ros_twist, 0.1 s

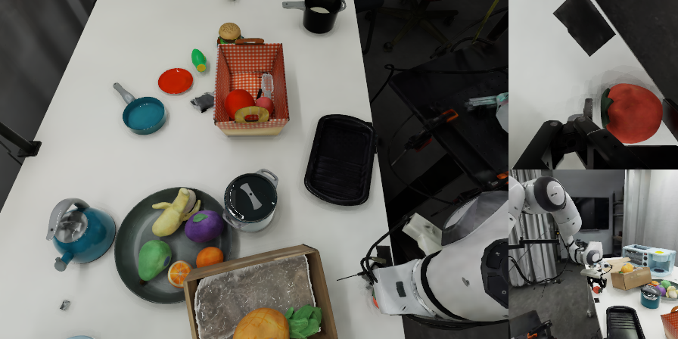R 578 196 18, 0 0 -100, -40 92 0, 69. Camera 838 122 677, -19 -41 -89, -90 43 0

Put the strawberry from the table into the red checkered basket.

twist: {linear: {x: 0.000, y: 0.000, z: 0.000}, angular: {x: 0.00, y: -0.03, z: -0.01}}
gripper: {position: 0.028}
